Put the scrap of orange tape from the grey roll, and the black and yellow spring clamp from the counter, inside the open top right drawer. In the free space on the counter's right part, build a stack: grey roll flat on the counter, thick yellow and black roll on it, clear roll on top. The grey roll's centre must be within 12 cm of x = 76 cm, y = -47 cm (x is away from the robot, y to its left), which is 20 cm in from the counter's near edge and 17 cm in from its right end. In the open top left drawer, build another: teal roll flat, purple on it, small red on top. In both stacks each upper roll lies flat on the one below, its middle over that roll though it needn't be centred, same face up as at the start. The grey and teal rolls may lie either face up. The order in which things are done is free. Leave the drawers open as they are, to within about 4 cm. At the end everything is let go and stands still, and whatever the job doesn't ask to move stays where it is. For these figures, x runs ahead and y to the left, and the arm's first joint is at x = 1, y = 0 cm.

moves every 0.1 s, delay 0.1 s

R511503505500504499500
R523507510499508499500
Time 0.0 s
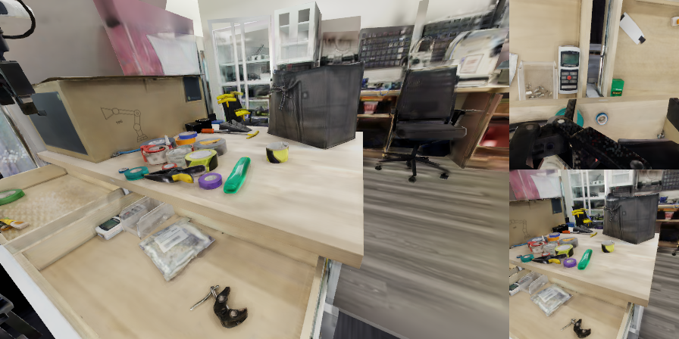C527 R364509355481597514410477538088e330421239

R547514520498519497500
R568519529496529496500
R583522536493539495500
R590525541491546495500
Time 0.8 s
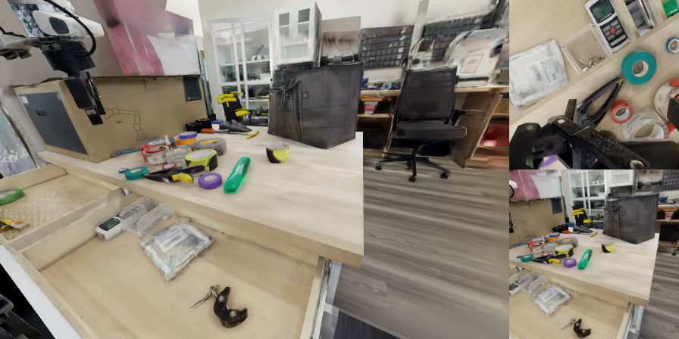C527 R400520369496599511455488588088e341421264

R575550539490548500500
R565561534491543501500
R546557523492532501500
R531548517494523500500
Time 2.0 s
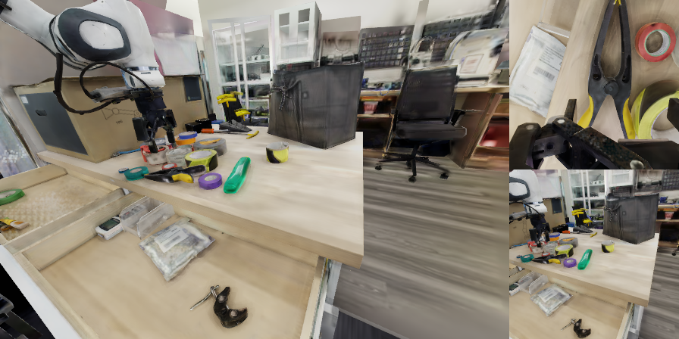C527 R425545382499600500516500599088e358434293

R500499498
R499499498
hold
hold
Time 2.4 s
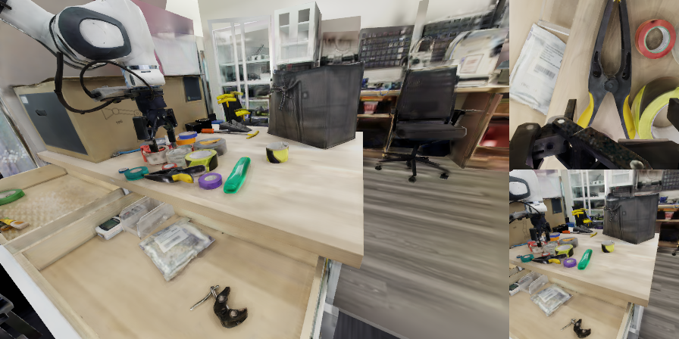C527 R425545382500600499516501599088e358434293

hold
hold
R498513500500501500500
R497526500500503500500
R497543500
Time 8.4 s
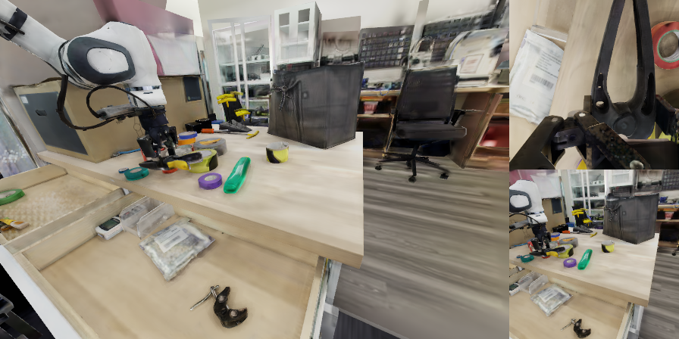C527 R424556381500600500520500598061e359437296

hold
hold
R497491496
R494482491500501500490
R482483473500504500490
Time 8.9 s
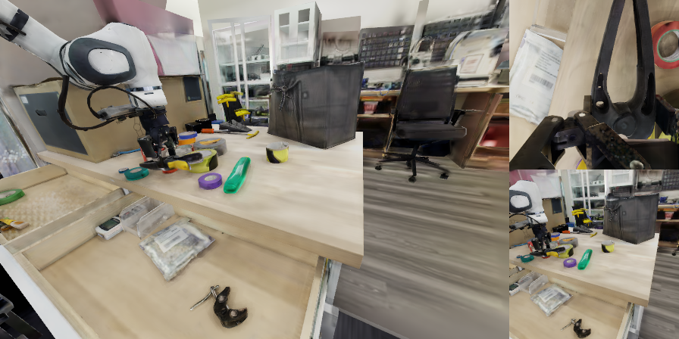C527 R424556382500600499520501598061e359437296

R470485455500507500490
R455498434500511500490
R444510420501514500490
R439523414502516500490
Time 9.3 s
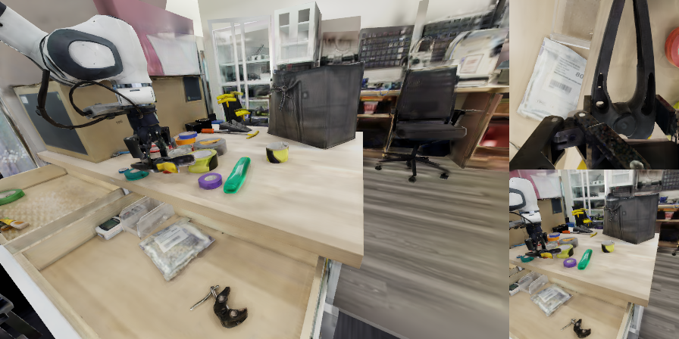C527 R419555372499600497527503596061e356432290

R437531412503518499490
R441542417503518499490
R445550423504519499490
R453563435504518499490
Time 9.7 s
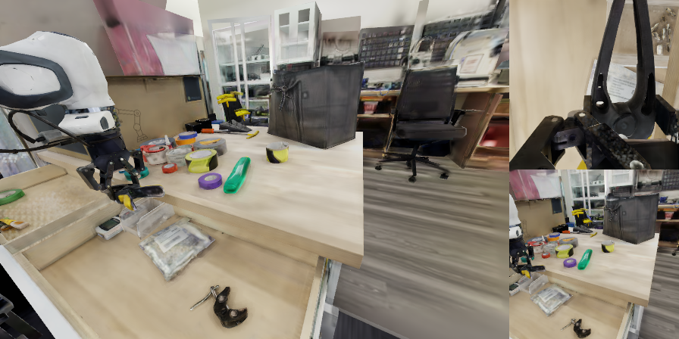C527 R404566350499600497544504590060e350426280

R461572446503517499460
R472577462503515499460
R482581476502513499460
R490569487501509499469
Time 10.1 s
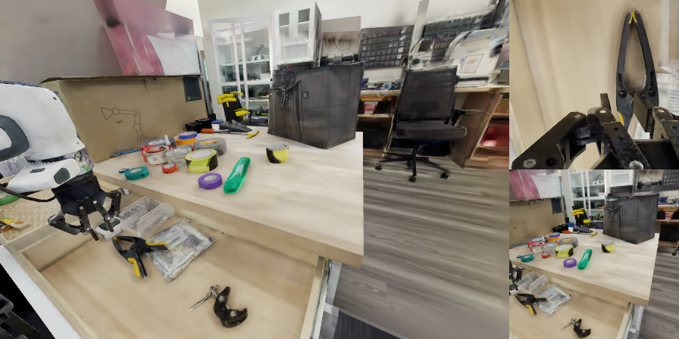C527 R394583336499600499557502582031e351427282

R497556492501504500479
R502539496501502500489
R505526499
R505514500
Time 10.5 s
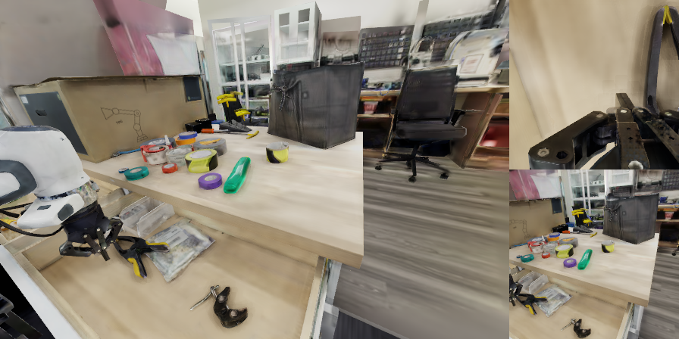C527 R390602333499600498563502578000e359437297

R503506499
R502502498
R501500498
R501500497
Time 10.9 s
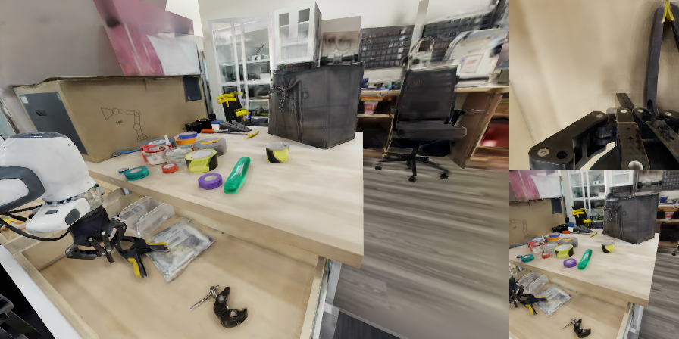C527 R391605333499600498563502577000e361440299

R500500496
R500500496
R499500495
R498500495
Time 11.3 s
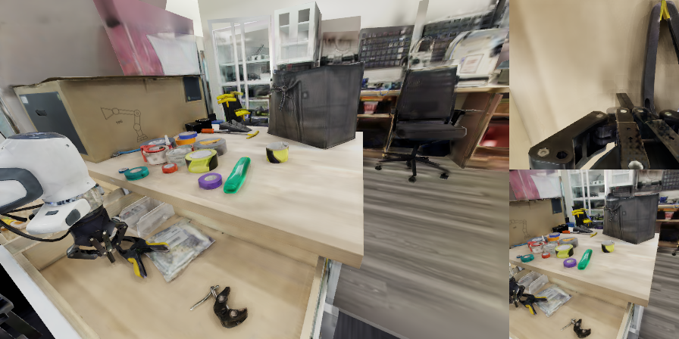C527 R392605334499600500563501577000e361440299

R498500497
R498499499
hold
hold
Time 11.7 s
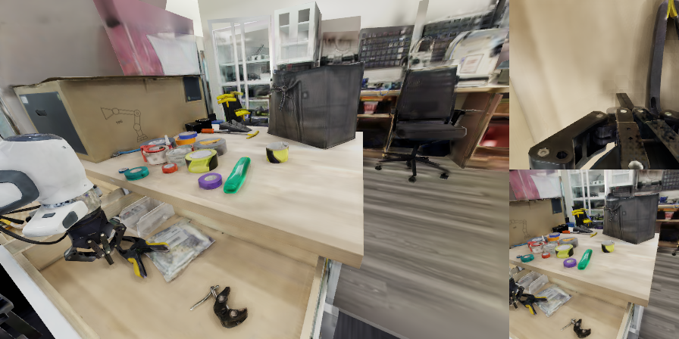C527 R392605333499600500563501578000e362440299

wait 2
R500485500500500500514
R500471500500500500512
R504445502500494500509
R506424503499487500500
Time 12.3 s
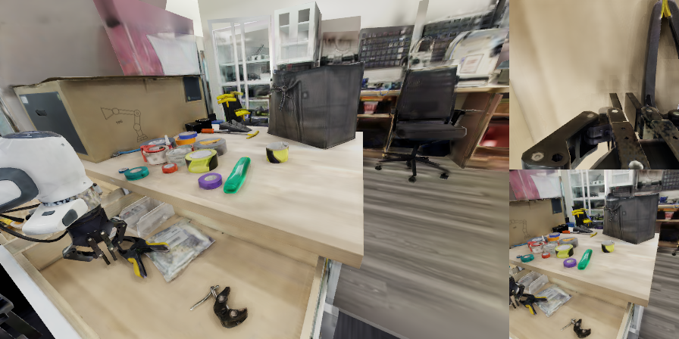C527 R392604333500600500563500578013e361439298

R518426509499481500500
R528436513500479501500
R531463511499483501500
R534487511498486501500
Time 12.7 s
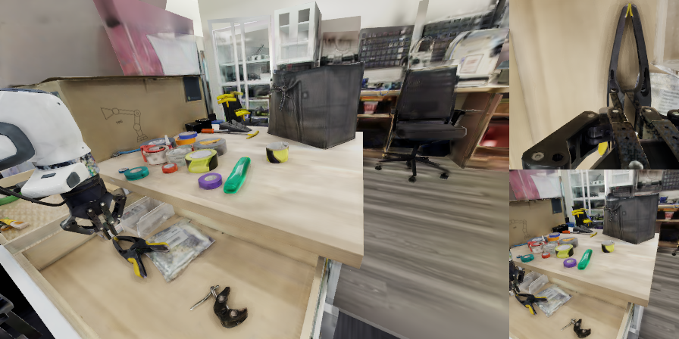C527 R397586337500600501551499586012e353429286

R525501506497491500500
R517507503496495500500
R509508501496497501500
R506506500497498501500
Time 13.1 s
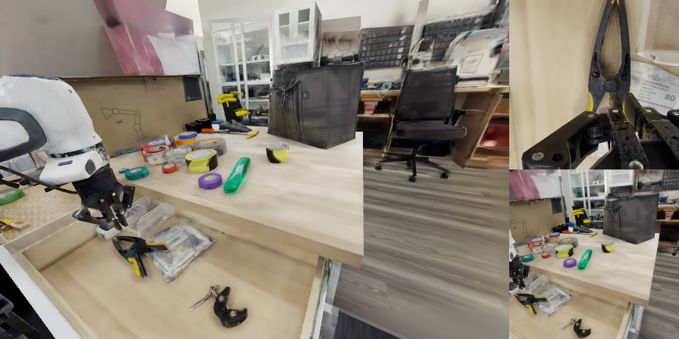C527 R404581340500600502542498591012e353428284

R506504500497498501500
R506502500497499501500
R506501500
R505501500
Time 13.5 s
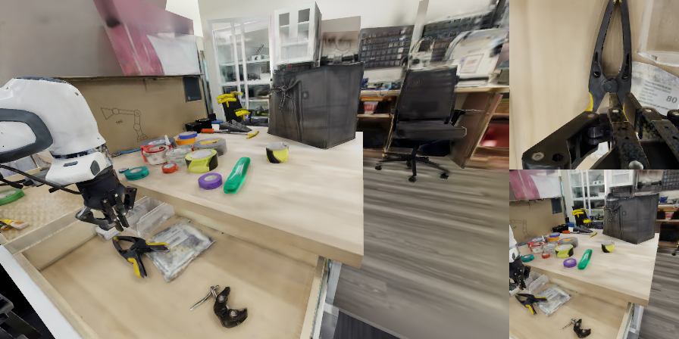C527 R405582340499600501541500591012e354429285

R503501499
hold
hold
hold
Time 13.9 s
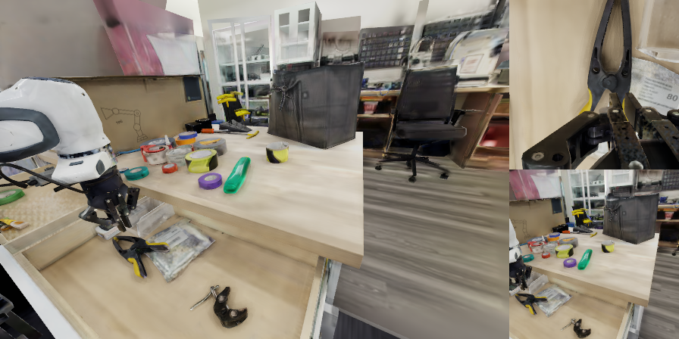C527 R406582340499600499540501592012e355430286

hold
hold
R499499500500500500540
R499499500500500500540
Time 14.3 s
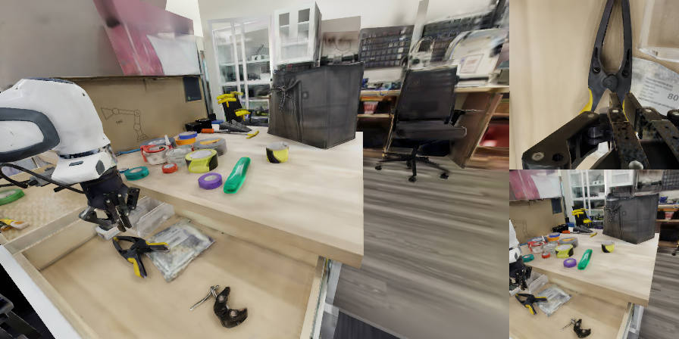C527 R406583340499600499540501591014e355430286

R499499500500500500540
R499498500501500500540
R499498500501500500540
R499498500501500500538
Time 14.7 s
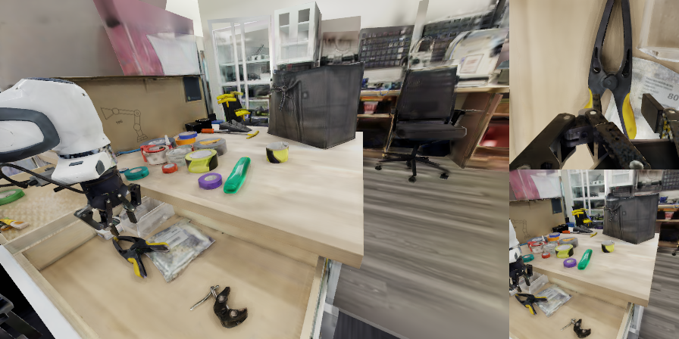C527 R406583340499600499541501591050e355430286

R500511499501502500529
R501524498501505499519
R501540497501505499509
R501553498501505499500
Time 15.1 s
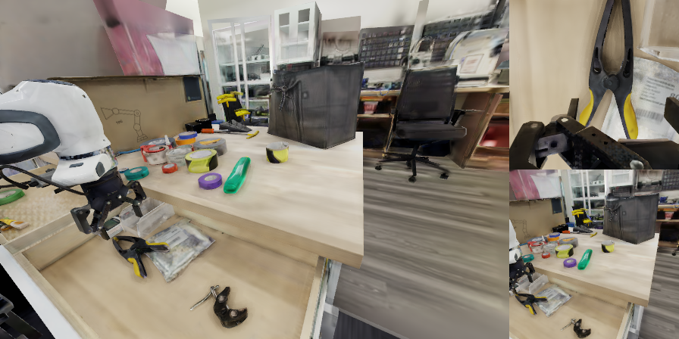C527 R406584339499600499542501591084e356431288

R501553499500503500500
R502547501
R505539504
R506532506
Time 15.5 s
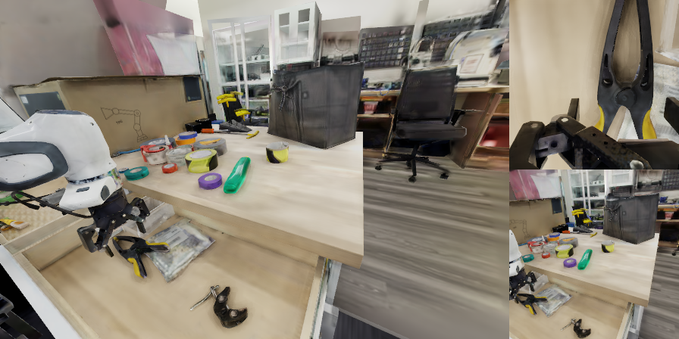C527 R405596337499600498546502589083e360436295

R505522505
R504515505
R504509504
R503505504
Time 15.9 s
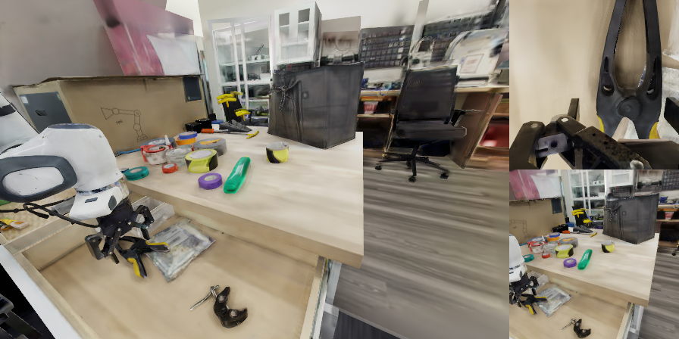C527 R406603338499600497546503589083e364441299

R503504504
R502504503
R502504502
R501504501
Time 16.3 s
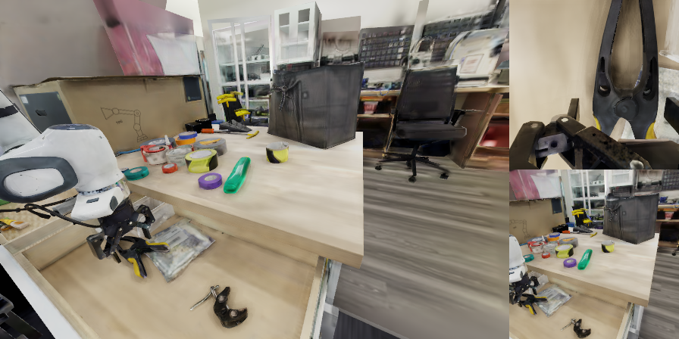C527 R406603338499600498546502589083e364442299

R501503501
hold
hold
hold
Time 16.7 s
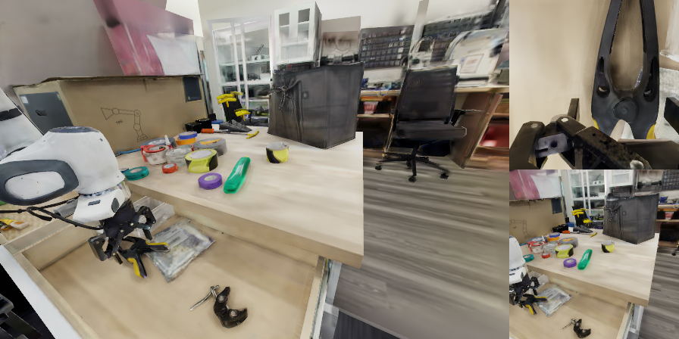C527 R406604339499600499545501589083e365443300

hold
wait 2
R500499499500500500460
R500499499500500500460
R500498499500500500460
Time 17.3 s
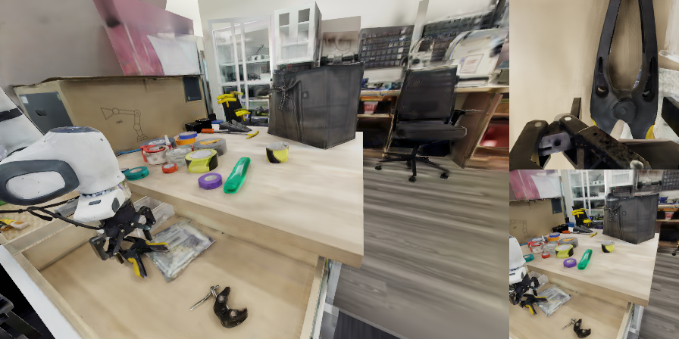C527 R406604339499600499545501589074e365443300

R500498499500500500460
R499498499500500500460
R499498499500500500460
R499494499500500500460
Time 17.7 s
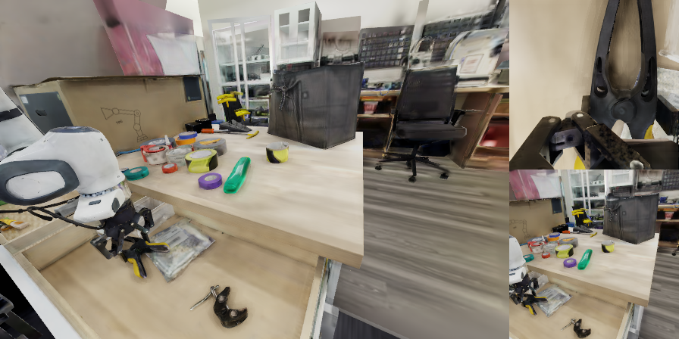C527 R406604339499600499545501589064e365443300

R499490499
R499480499
R499470499
R498464498
R496461496
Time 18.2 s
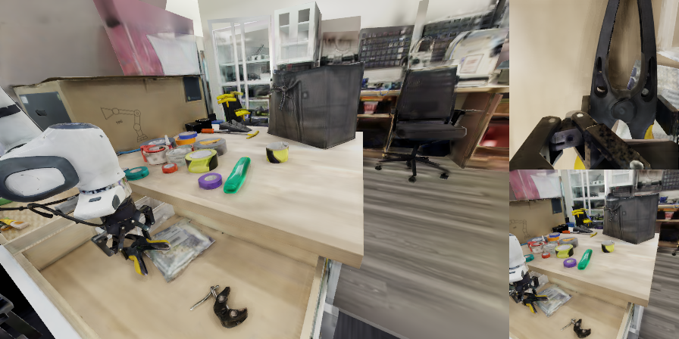C527 R408601340500600500545500589064e364441299

R493469495
R492479494
R492488493
R493493493
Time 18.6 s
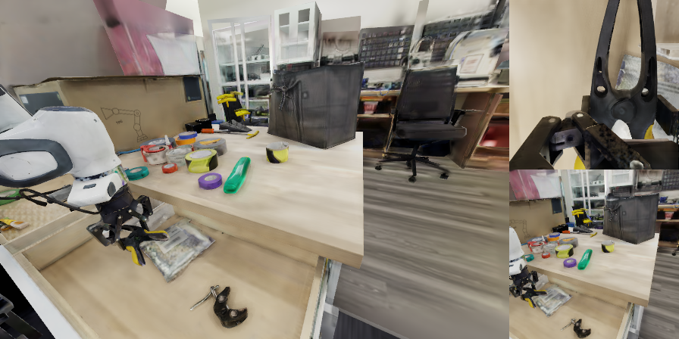C527 R408594340500600501546499589064e360437295

R494495493
R495494494
R496494496
R497494498
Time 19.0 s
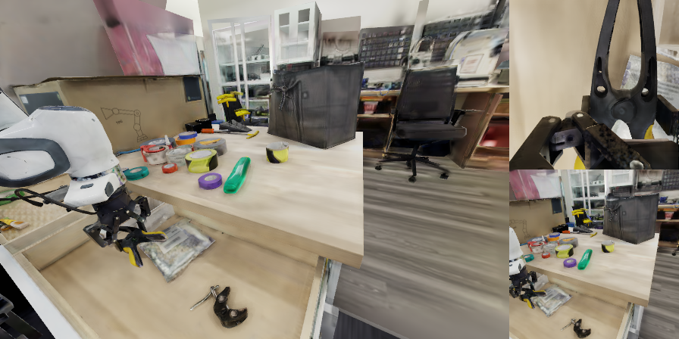C527 R407594339500600500545500590064e360436294

R498496500
R499498500
hold
hold
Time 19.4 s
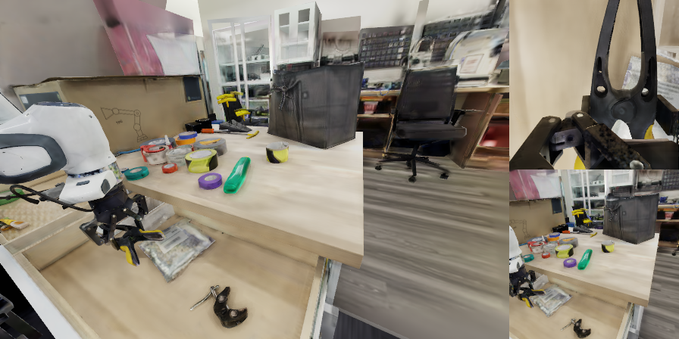C527 R406592339499600499545501589064e359435293

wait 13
R491502493500503500490
R481503486500506500490
R469511478501510499490
R460517473501514499490
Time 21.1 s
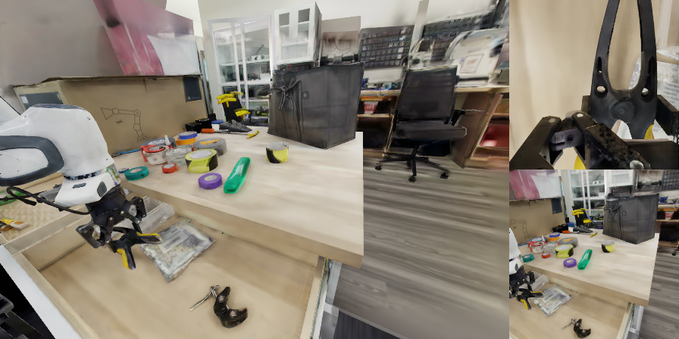C527 R405593337499600499547502588064e358435293

R466521479502512499490
R477523486502509499490
R490521494502505499490
R499520498501504499490
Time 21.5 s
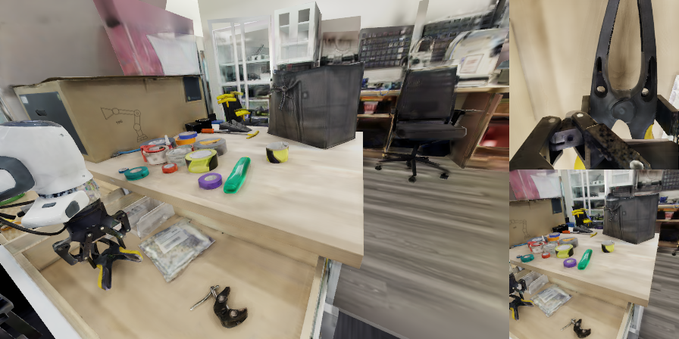C527 R394600331499600499556502583064e358436295

R503513499
R504508501
R503503504
R503501504
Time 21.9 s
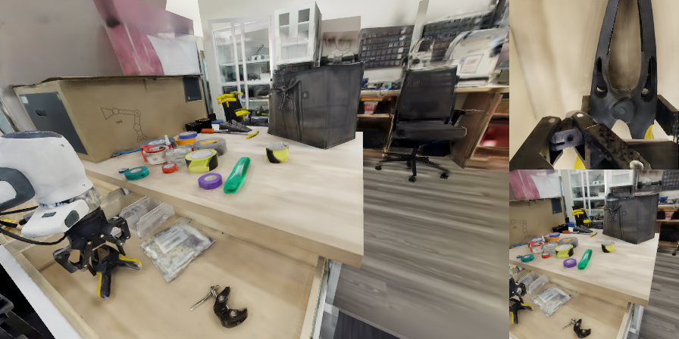C527 R394604329499600498557502582064e360439298

R502500504
R502500503
R502501502
R502501501
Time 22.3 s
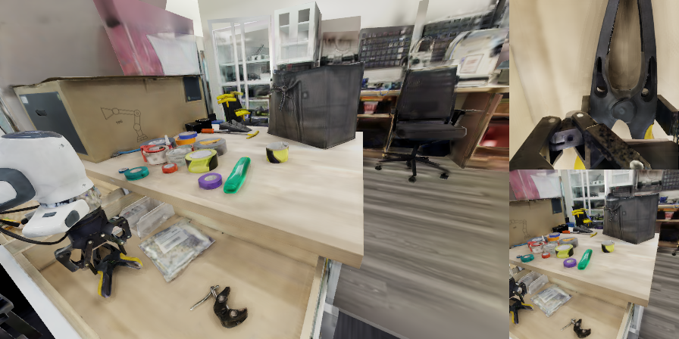C527 R394604330500600499558501581064e360439298

hold
hold
hold
hold
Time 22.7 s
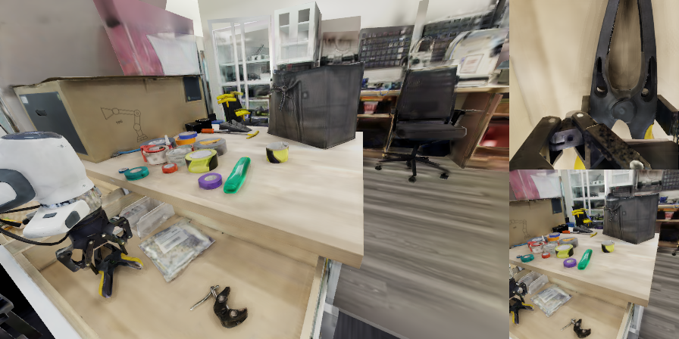C527 R395604330500600500559500581064e361439298

hold
hold
R499499500500499500514
R499499500500500500514
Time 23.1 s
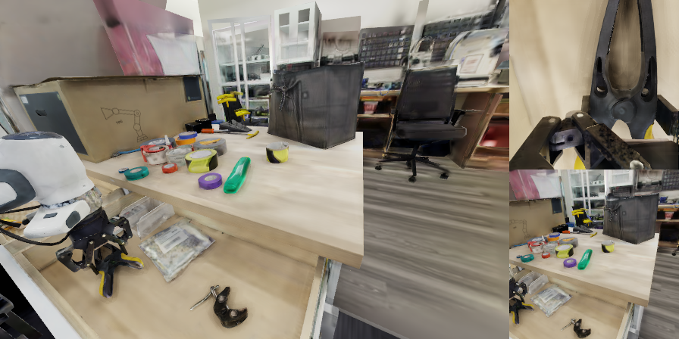C527 R395604330500600500558500581064e361439298

R500499500500500500514
R499499500500500500508
R499487499
R499475499
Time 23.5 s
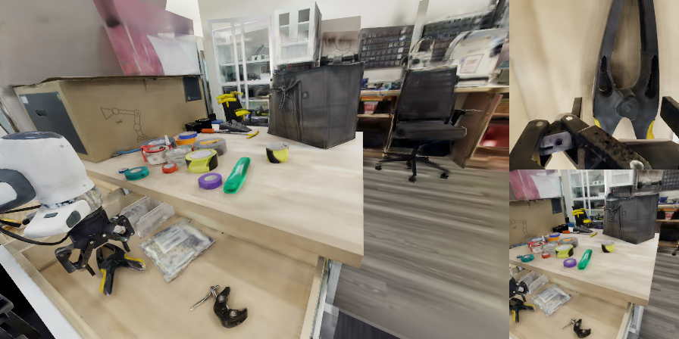C527 R395604331500600500558500581078e360439298

R500449501500498500500
R498426502499495500500
R500410514498490499500
R500403524498487498500
